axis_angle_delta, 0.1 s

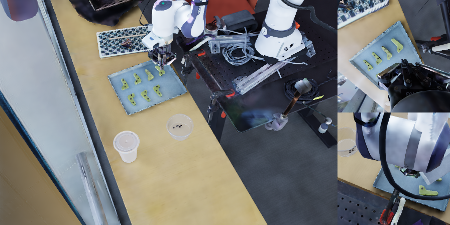R 471 -140 85, 2 2 -100, -88 48 -1, 5. Camera 849 869 1241, -22 -54 -82, -93 38 0

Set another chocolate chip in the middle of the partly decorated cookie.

position: -1.2 -5.6 -2.3; rotation: -0.16 0.12 0.98 10.4; gripper: 0.0
